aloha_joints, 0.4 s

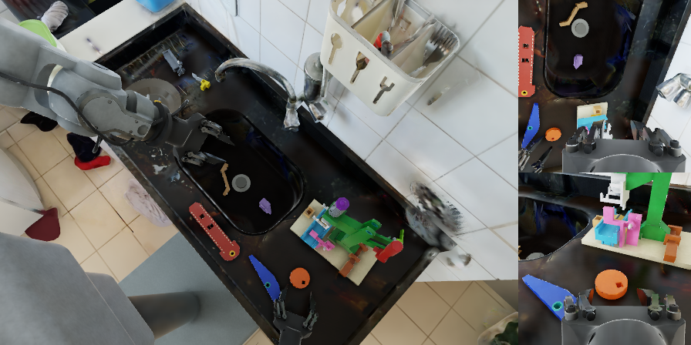R joints 46 13 -147 123 65 25 26, 362 -240 188, 70 38 -60, 48 -88 0, 67. L joints -93 -46 118 -131 95 -31 -6, 423 84 476, 47 -34 -82, 88 21 42, 40. Camera 293 -157 1080, 23 25 -94, 73 -68 0
[-1.616, -0.797, 2.056, -2.293, 1.666, -0.548, -0.102, 0.45, 0.805, 0.234, -2.561, 2.139, 1.142, 0.435, 0.451, 0.75]

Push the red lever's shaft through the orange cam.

[-1.616, -0.797, 2.056, -2.293, 1.666, -0.548, -0.102, 0.46, 0.651, 0.312, -2.402, 2.113, 1.199, 0.446, 0.484, 0.76]
